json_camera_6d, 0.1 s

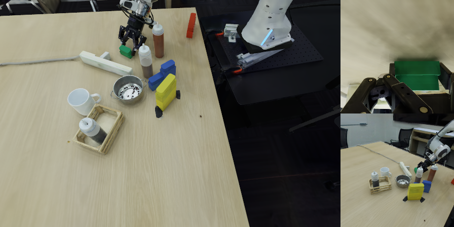R -209 -303 829, -39 84 39, 83 50 -24, 63. Camera 621, 1 -45 -89
{"arm": {"position": [-0.209, -0.303, 0.829], "rotation": [0.392, -0.233, 0.890, 0.834, 0.498, -0.237], "gripper": 0.063}}

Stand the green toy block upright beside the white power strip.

{"arm": {"position": [-0.207, -0.302, 0.832], "rotation": [0.396, -0.237, 0.887, 0.834, 0.497, -0.239], "gripper": 0.023}}
